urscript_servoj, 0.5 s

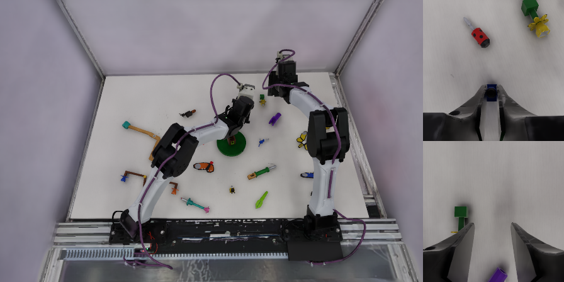R joints 8 127 98 -11 8 5, 580 -244 85, 76 -3 -65, -3 -100 1, 45. L joints -45 139 103 4 -23 -14, 493 -96 49, 82 -27 -50, -31 -95 1, 11. Camera -150 17 968, 48 2 -88, -1 -100 -3
servoj([0.1357, 2.2116, 1.7058, -0.2001, 0.1453, 0.0904]) # right
rq_move(122) # right
servoj([-0.7794, 2.4306, 1.8037, 0.0730, -0.3955, -0.2362]) # left
rq_move(223) # left

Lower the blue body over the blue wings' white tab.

servoj([0.1577, 2.0385, 1.4583, -0.0447, 0.0689, 0.0497]) # right
rq_move(150) # right
servoj([-0.7682, 2.3666, 1.8148, -0.0041, -0.3428, -0.2466]) # left
rq_move(255) # left
